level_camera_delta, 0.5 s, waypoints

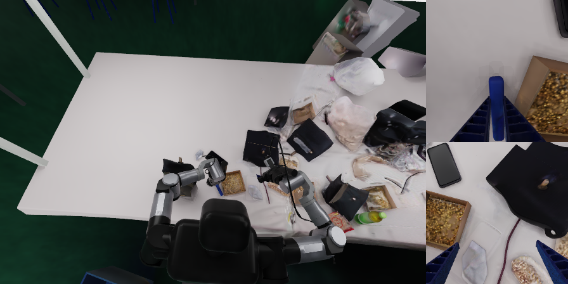R 328 1147 391, -28 81 51, 88 -1 48, 103. L 37 1311 353, 3 100 1, 90 -3 43, 18. Camera 1338, 1 89 46, 100 -1 0

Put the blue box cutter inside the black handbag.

R476508517500496500500 L492394489501497501482
